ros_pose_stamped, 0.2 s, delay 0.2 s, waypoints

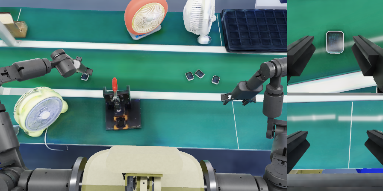R 401 -424 141, 2 -1 -100, -1 -100 1, 78. L 591 331 57, 29 -6 -96, -21 -98 -1, 56. Camera -31 9 1236, 39 0 -92, 2 -100 1
right_pose: {position: {x: 0.4010, y: -0.4236, z: 0.1409}, orientation: {x: 1.000, y: -0.003, z: 0.010, w: 0.003}}
right_gripper: {position: 0.0776}
left_pose: {position: {x: 0.5911, y: 0.3305, z: 0.0572}, orientation: {x: 0.983, y: -0.105, z: 0.149, w: 0.013}}
left_gripper: {position: 0.0561}

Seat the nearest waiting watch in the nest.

right_pose: {position: {x: 0.4007, y: -0.4234, z: 0.1409}, orientation: {x: 1.000, y: -0.003, z: 0.009, w: 0.003}}
left_pose: {position: {x: 0.5927, y: 0.3291, z: 0.0546}, orientation: {x: 0.983, y: -0.105, z: 0.150, w: 0.014}}
left_gripper: {position: 0.0582}
